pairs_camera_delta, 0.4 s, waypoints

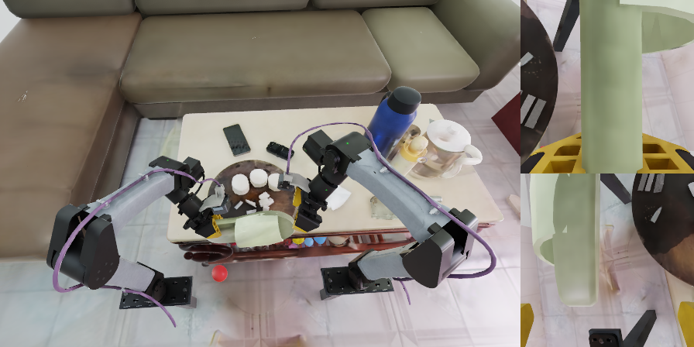R 97 108 663, -52 71 48, 12 -50 86, 93. L -119 163 706, 65 71 29, -13 48 -87, 16. Camera 1290, 0 -53 -85

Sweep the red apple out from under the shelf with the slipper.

R: position x=+5 y=+6 z=-6 rotation rx=-2.6 ry=+1.3 rz=-0.6 grip=+1 | L: position x=+0 y=+0 z=+0 rotation rx=-0.1 ry=+0.0 rz=+0.0 grip=-16
